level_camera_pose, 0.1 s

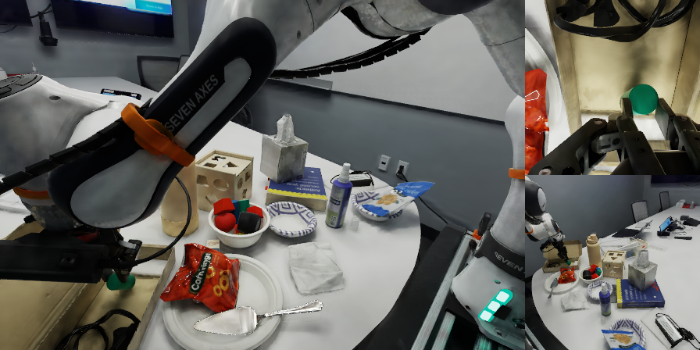R -243 387 355, 4 97 22, -100 4 3, 28. Camera 446, 3 43 90, 100 -6 0
R439597339504597522400504503028

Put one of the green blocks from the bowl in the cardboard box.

R437598339501597523400500504000
